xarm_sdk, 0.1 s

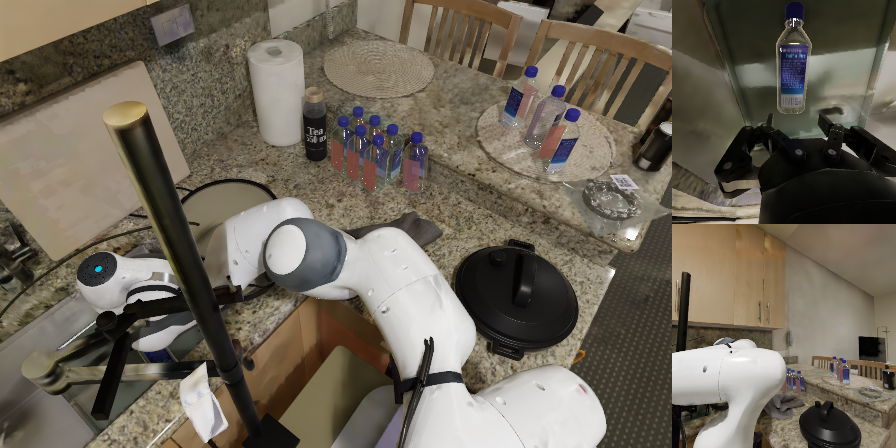R -99 760 -75, 2 23 -97, -98 19 3, 80. Camera -211 70 890, 53 39 -75, 59 -81 0
arm.set_servo_cartesian([-99.0, 759.6, -75.2, 178.5, 13.5, -101.1])
arm.set_gripper_position(769)

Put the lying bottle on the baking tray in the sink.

arm.set_servo_cartesian([-89.8, 743.4, 20.2, 181.9, 12.3, -101.3])
arm.set_gripper_position(763)
